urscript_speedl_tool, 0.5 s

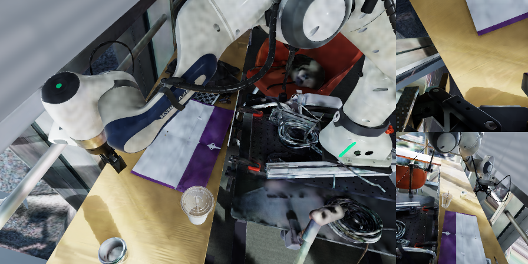R -273 574 384, -9 97 21, 72 21 -66, 89. Camera 753, 0 76 65, 100 0 0

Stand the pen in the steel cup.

speedl(in_tool([0.084, -0.050, 0.045, 0.00, 0.06, -0.20]), a=5)
rq_move(0)
